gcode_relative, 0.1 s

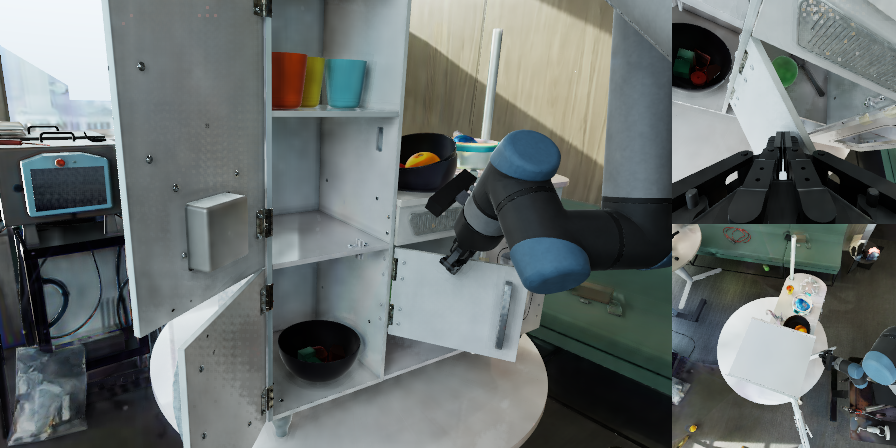R 472 -258 351, 46 -46 -76, -20 -89 42, 1. Camera 175 471 638, 59 -76 -28, -78 -62 3

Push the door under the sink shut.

G91 G1 X1.4 Y-5.7 Z-0.9 A-0.7 B-0.7 C0.8 S0.0
